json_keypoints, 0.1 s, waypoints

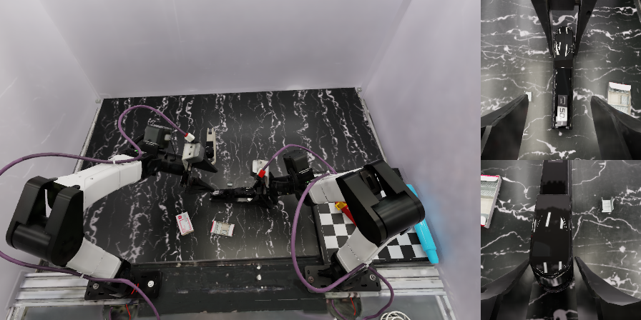R 247 -64 41, 8 91 -41, 99 -11 -5, 36. L 265 50 137, -7 -94 -34, -100 7 3, 62. Camera -129 -37 835, 55 0 -84, -3 -100 -2
{"right": {"points": [237.5, -173.1, 90.5, 218.9, -61.0, 42.6, 274.7, -67.0, 40.0]}, "left": {"points": [273.9, 162.6, 177.4, 224.1, 53.0, 137.8, 305.7, 47.2, 135.7]}}

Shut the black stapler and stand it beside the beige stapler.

{"right": {"points": [241.8, -169.0, 109.3, 242.1, -57.7, 63.2, 262.0, -59.7, 62.8]}, "left": {"points": [273.9, 163.5, 180.8, 222.7, 54.1, 142.0, 304.5, 47.2, 140.5]}}
